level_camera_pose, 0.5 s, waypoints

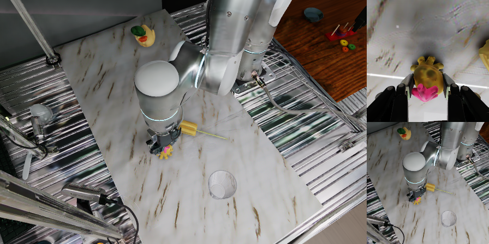R -47 851 327, 0 100 0, 81 0 58, 45. Camera 896, 2 89 46, 100 -3 0
R488713332500600500581500558045

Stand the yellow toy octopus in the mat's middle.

R488711332500600500581500558005
